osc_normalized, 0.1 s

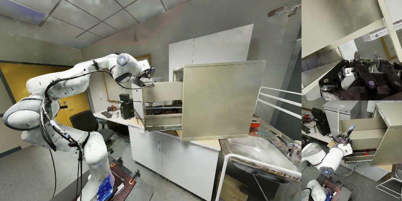R 467 -104 689, 95 24 -21, -14 91 40, 31. Camera -168 -561 658, 80 55 -24, 55 -83 -6

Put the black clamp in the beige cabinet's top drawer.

[0.037, -0.009, 0.010, 0.072, 0.078, -0.046, 1.00]
